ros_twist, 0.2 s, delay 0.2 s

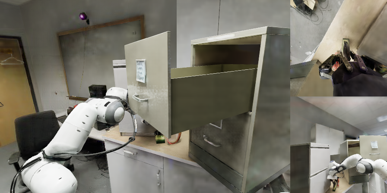R 788 -30 104, 15 -22 -96, 78 62 -2, 39. Camera -175 -548 681, 81 53 -25, 54 -84 -5

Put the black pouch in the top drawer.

twist: {linear: {x: -0.001, y: -0.003, z: 0.000}, angular: {x: -0.03, y: 0.00, z: -0.04}}
gripper: {position: 0.000}
